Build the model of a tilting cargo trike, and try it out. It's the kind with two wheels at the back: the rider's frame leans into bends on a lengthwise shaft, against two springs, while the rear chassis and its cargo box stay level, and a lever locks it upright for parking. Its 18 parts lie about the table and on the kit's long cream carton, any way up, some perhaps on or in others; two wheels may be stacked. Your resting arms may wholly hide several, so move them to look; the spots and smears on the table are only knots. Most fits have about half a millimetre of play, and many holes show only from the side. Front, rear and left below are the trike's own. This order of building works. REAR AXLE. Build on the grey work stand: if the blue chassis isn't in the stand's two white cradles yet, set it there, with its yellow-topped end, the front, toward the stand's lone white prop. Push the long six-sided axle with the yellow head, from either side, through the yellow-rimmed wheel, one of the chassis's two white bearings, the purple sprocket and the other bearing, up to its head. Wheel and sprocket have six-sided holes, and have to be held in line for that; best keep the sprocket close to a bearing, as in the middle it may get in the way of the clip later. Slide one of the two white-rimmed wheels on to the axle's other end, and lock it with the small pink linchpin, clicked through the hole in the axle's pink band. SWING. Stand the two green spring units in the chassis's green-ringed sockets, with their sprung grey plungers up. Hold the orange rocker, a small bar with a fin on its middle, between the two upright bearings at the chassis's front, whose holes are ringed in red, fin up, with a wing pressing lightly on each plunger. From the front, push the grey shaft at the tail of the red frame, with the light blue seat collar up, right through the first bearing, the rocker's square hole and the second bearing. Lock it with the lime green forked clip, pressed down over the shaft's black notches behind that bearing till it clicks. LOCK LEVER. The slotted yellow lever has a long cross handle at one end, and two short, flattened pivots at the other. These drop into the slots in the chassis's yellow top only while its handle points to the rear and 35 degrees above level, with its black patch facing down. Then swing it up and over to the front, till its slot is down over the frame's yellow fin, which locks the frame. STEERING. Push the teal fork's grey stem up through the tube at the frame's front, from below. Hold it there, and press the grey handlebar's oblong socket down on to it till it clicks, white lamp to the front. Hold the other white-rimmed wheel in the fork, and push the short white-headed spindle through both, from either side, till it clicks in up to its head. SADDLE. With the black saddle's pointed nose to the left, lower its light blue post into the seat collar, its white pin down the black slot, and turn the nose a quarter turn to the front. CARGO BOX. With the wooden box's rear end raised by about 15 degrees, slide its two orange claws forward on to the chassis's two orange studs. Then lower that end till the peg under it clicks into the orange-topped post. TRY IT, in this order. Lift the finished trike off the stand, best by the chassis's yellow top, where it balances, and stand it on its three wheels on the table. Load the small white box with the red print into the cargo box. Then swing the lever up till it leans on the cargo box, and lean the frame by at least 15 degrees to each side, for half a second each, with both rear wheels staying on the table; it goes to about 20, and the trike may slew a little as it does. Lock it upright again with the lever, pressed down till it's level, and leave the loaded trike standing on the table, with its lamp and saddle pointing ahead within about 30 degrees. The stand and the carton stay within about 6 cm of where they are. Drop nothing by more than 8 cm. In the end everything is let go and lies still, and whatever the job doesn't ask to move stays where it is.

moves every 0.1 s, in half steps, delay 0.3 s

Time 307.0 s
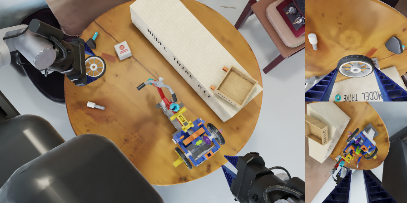C581 R542756250472585544482540410027e559666162 L450805324539592503491501600079e380696294

R464496515516488488500 L532440473500508493490
R465496514516488488500 L530442473500508493490
R462496513517488490500 L532440473500506490490
R465496516519488488500 L532442473498506491490
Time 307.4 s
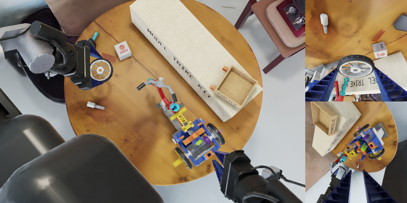C581 R535755254477582553496554416027e558667159 L458791318545590500495502600079e375692292

R462496516518488487500 L531442472500506493490
R460494517516488488500 L532440473501506492490
R462492519517488490500 L531440472500506493490
R464492519519488488500e478534487 L531440474500508493490
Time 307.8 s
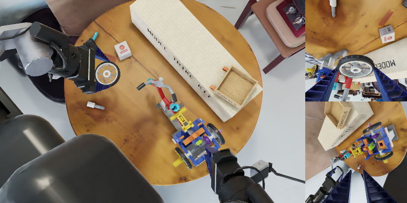C581 R530755257480577560508563423027e556669157 L464781313549587498499503600079e373689292

R463494518519488488500 L532440473500508493490
R465494516517488490500 L530442473500506493490
R466494518518488487500 L532440473501506492490
R466492518518488487500 L531440472498506491490
